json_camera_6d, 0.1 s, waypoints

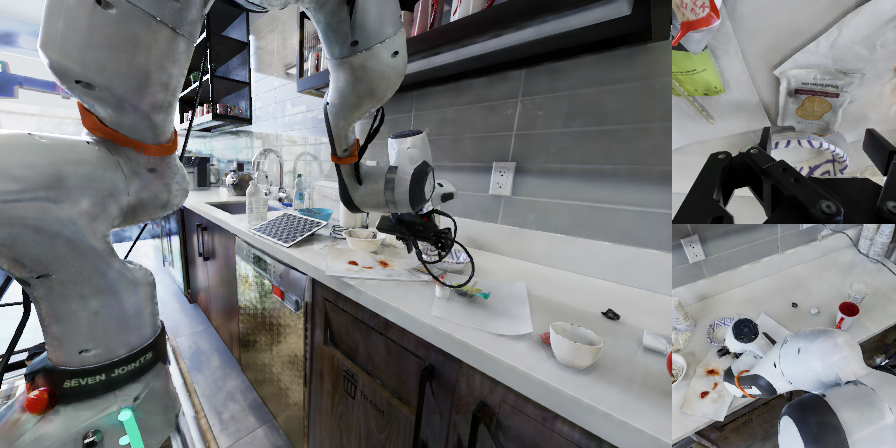R 244 85 743, 30 78 55, -75 -17 64, 84. Camera 289, 3 -98 -21
{"arm": {"position": [0.244, 0.085, 0.743], "rotation": [-0.595, 0.603, -0.532, -0.748, -0.172, 0.641], "gripper": 0.084}}

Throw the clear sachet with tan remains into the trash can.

{"arm": {"position": [0.244, 0.093, 0.745], "rotation": [-0.594, 0.603, -0.532, -0.743, -0.159, 0.650], "gripper": 0.084}}
